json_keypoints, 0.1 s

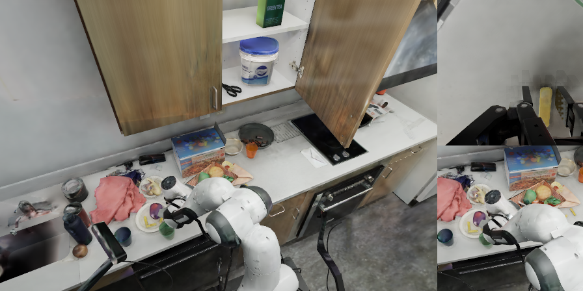R 534 155 30, 9 -13 -99, 70 71 -3, 29. Camera -202 247 1251, 66 -26 -70, -36 -93 0
{"arm": {"points": [523.0, 169.9, 148.2, 517.0, 137.1, 30.4, 551.5, 172.3, 29.1]}}

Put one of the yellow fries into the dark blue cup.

{"arm": {"points": [528.4, 168.7, 140.1, 524.9, 136.3, 21.9, 559.6, 172.7, 21.6]}}
